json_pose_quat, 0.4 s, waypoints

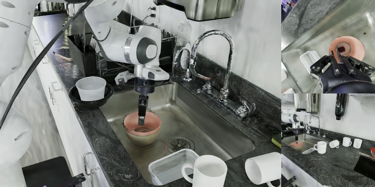R 473 245 120, -21 -22 -95, 48 83 -30, 18. Camera 86 -514 727, 39 77 -50, 89 -45 0
{"arm": {"position": [0.473, 0.245, 0.120], "rotation": [0.073, -0.261, -0.953, 0.136], "gripper": 0.018}}

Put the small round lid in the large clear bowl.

{"arm": {"position": [0.474, 0.245, 0.059], "rotation": [0.073, -0.261, -0.953, 0.135]}}
